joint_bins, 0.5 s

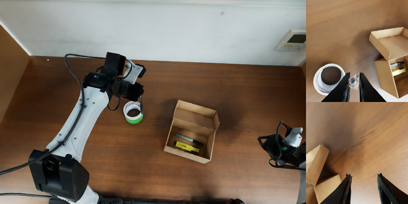R joints -45 80 54 -45 -27 3, 265 -401 137, 52 12 -85, -55 -71 -44, 35. L joints -11 103 95 -53 23 7, 423 98 225, 36 -47 -81, -46 -84 28, 12. Camera 69 33 848, 45 2 -89, 5 -100 0

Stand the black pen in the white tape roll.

115 154 146 139 155 156 94 130 135 134 129 114 134 22
